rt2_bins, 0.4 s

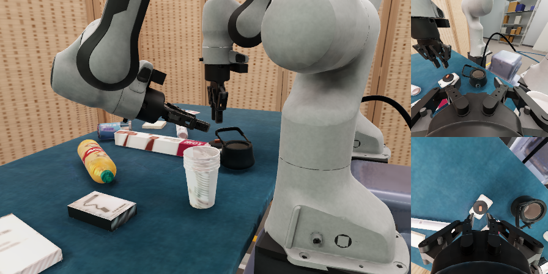R 331 -94 103, 0 0 -100, -67 74 0, 32. L 286 107 134, -59 -69 -41, -76 65 0, 85. Camera -56 749 325, 43 -85 -30, -89 -45 -1

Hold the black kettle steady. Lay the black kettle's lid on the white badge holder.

0 129 128 159 128 128 128 160 128 128 128 128 128 128 0
